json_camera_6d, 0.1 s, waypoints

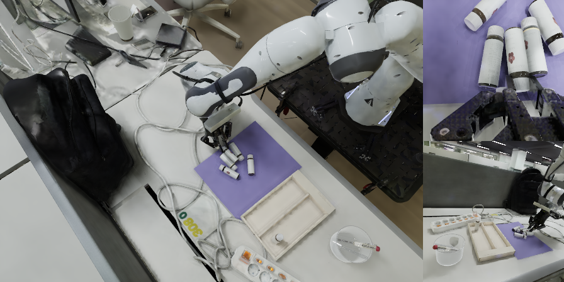R 46 26 1117, 36 78 52, -78 55 -28, 23. Camera 1041, 1 -44 -90
{"arm": {"position": [0.046, 0.026, 1.117], "rotation": [0.507, 0.307, -0.805, -0.784, 0.552, -0.284], "gripper": 0.023}}

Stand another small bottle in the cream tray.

{"arm": {"position": [0.045, 0.005, 1.083], "rotation": [0.506, 0.306, -0.806, -0.782, 0.556, -0.280], "gripper": 0.000}}
